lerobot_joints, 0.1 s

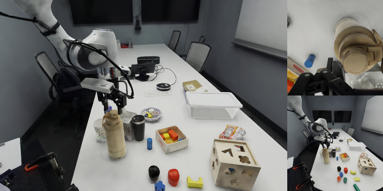R joints 3 9 3 -140 -2 148 -13, 483 52 266, -2 0 -100, -32 95 0, 74. Camera 160 -504 664, 60 65 -46, 72 -69 -3
{"j1.pos": 2.9, "j2.pos": 8.8, "j3.pos": 2.9, "j4.pos": -139.6, "j5.pos": -1.6, "j6.pos": 148.0, "j7.pos": -12.6, "grip.pos": 84}

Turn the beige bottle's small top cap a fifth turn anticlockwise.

{"j1.pos": 2.9, "j2.pos": 9.3, "j3.pos": 2.7, "j4.pos": -140.2, "j5.pos": -1.4, "j6.pos": 150.0, "j7.pos": -12.9, "grip.pos": 84}
